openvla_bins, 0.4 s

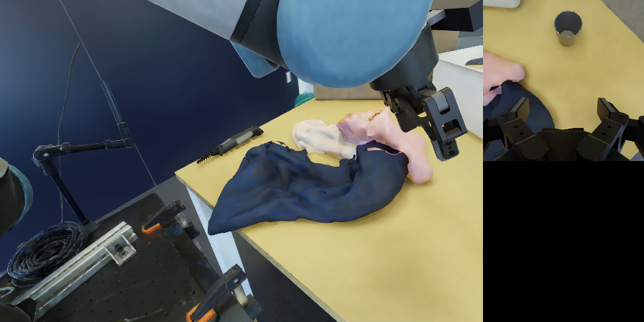R 267 -33 340, 58 72 38, -7 51 -86, 85. Camera 362, -23 -84 -49

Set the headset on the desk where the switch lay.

39 139 107 114 75 157 254
